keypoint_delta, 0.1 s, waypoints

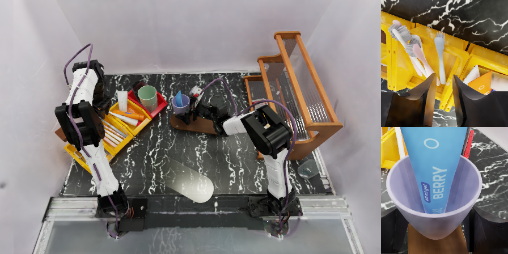R -61 737 536, -92 5 40, 40 0 92, 71. L -419 735 514, -38 92 -8, 34 22 91, 19. Camera 849, -2 86 51, 100 2 0

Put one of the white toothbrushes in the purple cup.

R500501500516498537484499463 L494535490504501494506503502
